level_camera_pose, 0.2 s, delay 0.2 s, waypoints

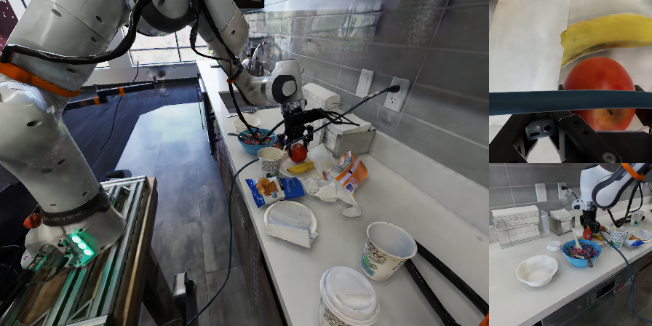R 202 446 732, 19 97 -15, -96 15 -25, 66. Camera 496, -2 55 83, 100 3 0
R551611433519597485404515475066

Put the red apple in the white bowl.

R546584441519597486404515475026
